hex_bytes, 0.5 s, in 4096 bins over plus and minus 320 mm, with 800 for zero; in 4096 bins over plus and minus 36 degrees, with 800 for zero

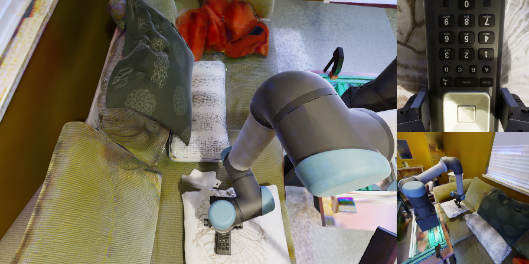R 92 1020 111, 11 99 -1, 99 -11 -8, 50. Camera 1154, 0 89 45, 100 0 0

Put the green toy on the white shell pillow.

8028007FE8187F180037F
